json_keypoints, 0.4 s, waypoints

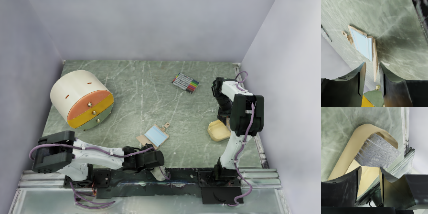R 271 -391 56, -19 -52 -83, -36 -75 55, 36. L 129 21 56, 48 -40 -78, -57 53 -63, 27. Camera -180 10 948, 52 -4 -85, -1 -100 4
{"right": {"points": [294.1, -328.7, 155.7, 281.4, -370.5, 40.6, 261.2, -412.3, 71.4]}, "left": {"points": [70.7, 69.4, 149.2, 115.2, 33.4, 41.0, 142.2, 8.6, 70.7]}}

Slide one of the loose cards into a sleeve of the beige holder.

{"right": {"points": [295.2, -327.9, 153.0, 281.7, -369.3, 37.7, 261.5, -411.6, 69.0]}, "left": {"points": [41.4, 97.1, 110.9, 110.5, 39.3, 30.7, 121.3, 29.1, 51.3]}}
